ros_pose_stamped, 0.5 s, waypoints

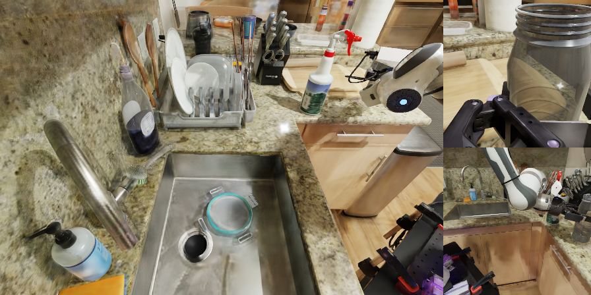R 557 -364 320, 46 -87 -18, -88 -47 1, 74. Camera 281 604 673, 58 -43 -69, -58 -81 1
pose: {position: {x: 0.5567, y: -0.3636, z: 0.3196}, orientation: {x: 0.658, y: -0.393, z: 0.548, w: 0.334}}
gripper: {position: 0.0740}

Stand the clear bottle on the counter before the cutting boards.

pose: {position: {x: 0.5624, y: -0.3699, z: 0.2789}, orientation: {x: 0.657, y: -0.394, z: 0.551, w: 0.331}}
gripper: {position: 0.0335}
